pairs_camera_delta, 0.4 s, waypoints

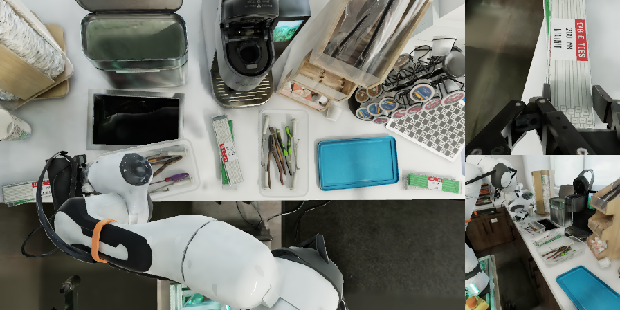R -451 81 782, -75 15 65, -18 -98 3, 48. Camera 891, 16 -6 -98

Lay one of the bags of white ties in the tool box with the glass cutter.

position x=+20 y=-5 z=-50 rotation rx=+0.2 ry=+0.1 rz=-0.3 grip=-40
